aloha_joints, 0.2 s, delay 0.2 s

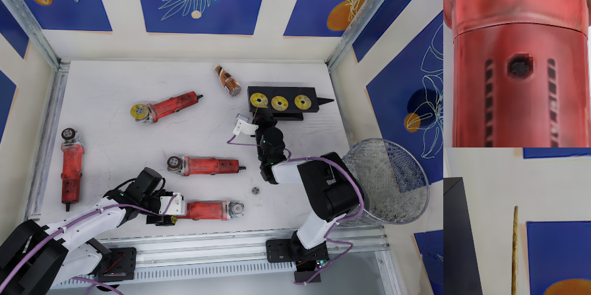R joints 19 107 36 66 21 -84, 460 -209 149, 100 -2 -9, 9 -7 99, 1. L joints -38 77 24 -13 30 49, 141 90 26, -3 -60 -80, -100 5 0, 49. Camera -18 23 925, 39 -10 -91, -6 -99 9
[-0.655, 1.342, 0.419, -0.230, 0.528, 0.864, 0.51, 0.339, 1.861, 0.623, 1.143, 0.362, -1.464, 0.01]

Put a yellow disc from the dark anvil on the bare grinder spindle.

[-0.655, 1.342, 0.419, -0.230, 0.528, 0.864, 0.06, 0.693, 1.441, 0.517, 0.503, 0.746, -0.959, 0.00]
